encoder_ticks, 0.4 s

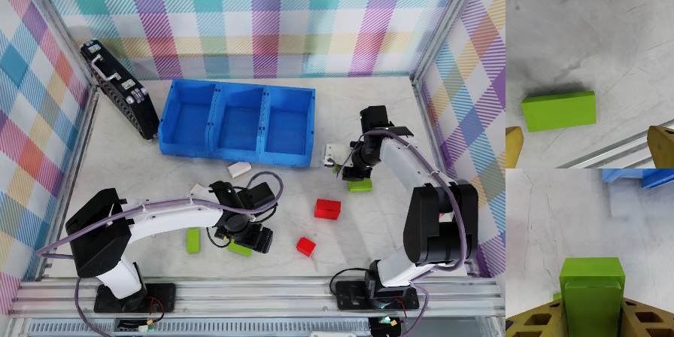R joints 3 89 61 -46 -11 -80, 324 -259 91, 26 20 -94, 96 -13 24, 31. L joints -63 95 62 -50 3 -42, 131 21 62, 0 -14 -99, -37 -92 13, 85. Camera -165 -12 950, 50 1 -87, -1 -100 -2
2078,3057,2740,1529,1921,1142,31,1329,3126,2756,1481,2087,1570,85

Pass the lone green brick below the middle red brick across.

2050,3162,2827,1389,2000,1021,0,1321,3171,2750,1454,2047,1536,85
